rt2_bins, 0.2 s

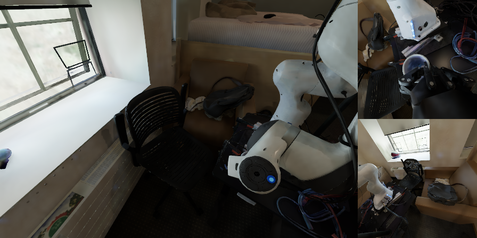R 26 237 108, -12 -69 -72, -90 39 -22, 9. Camera 117 689 620, 43 -63 -64, -82 -58 2

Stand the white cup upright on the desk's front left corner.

0 128 128 125 128 128 128 254
